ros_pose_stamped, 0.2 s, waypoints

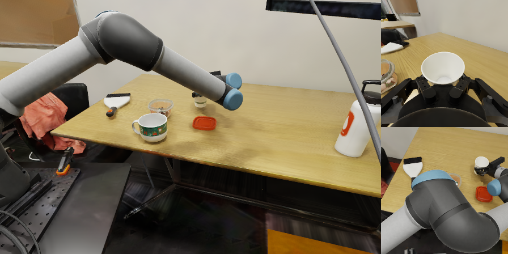R 702 -525 82, 73 47 -50, 54 -84 0, 77. Camera -357 -517 518, 85 4 -52, 4 -100 0
pose: {position: {x: 0.7018, y: -0.5248, z: 0.0821}, orientation: {x: -0.830, y: -0.245, z: -0.480, w: 0.142}}
gripper: {position: 0.0771}

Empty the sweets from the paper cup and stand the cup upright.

pose: {position: {x: 0.7020, y: -0.5247, z: 0.0789}, orientation: {x: -0.830, y: -0.245, z: -0.480, w: 0.142}}
gripper: {position: 0.0770}
